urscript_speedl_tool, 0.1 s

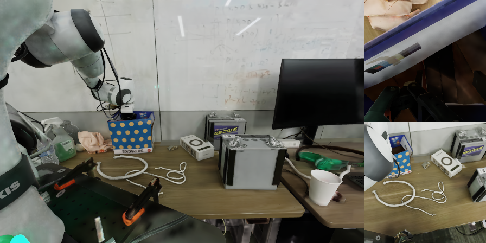R -371 359 927, -18 96 21, 47 -10 88, 70. Camera 492, 0 31 95, 100 1 0

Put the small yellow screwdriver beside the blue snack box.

speedl(in_tool([0.000, 0.000, 0.000, 0.00, 0.00, 0.00]), a=5)
rq_move(51)
